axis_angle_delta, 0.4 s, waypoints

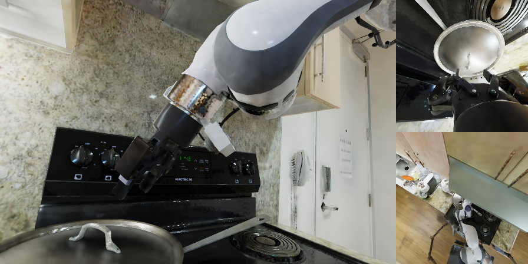R 797 289 229, 44 24 -86, -47 89 1, 74. Camera 483 476 293, 67 -73 15, -74 -66 9

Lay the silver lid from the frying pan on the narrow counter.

position: 4.3 2.3 -5.3; rotation: -0.20 -0.70 -0.69 1.1; gripper: 6.2
